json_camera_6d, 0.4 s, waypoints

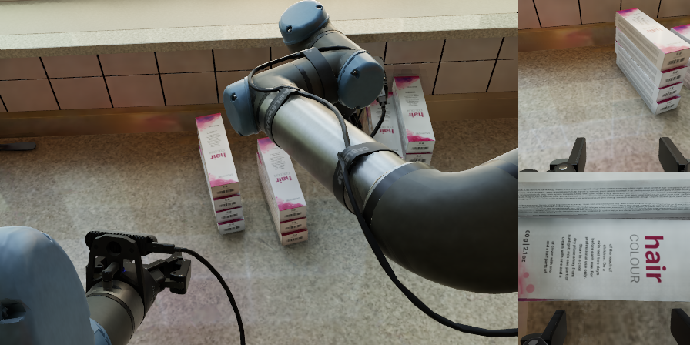R 186 -48 1164, 41 59 70, 1 76 -65, 88. L -155 121 945, 14 -27 95, 99 8 -12, 65. Camera 897, -4 -65 -76
{"right": {"position": [0.186, -0.048, 1.164], "rotation": [0.912, -0.270, -0.308, 0.007, 0.763, -0.647], "gripper": 0.088}, "left": {"position": [-0.155, 0.121, 0.945], "rotation": [0.044, -0.960, -0.276, 0.989, 0.080, -0.121], "gripper": 0.065}}

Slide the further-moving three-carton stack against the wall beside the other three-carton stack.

{"right": {"position": [0.195, -0.053, 1.159], "rotation": [0.913, -0.267, -0.309, 0.006, 0.765, -0.645], "gripper": 0.088}, "left": {"position": [-0.155, 0.121, 0.945], "rotation": [0.044, -0.961, -0.275, 0.989, 0.080, -0.121], "gripper": 0.066}}
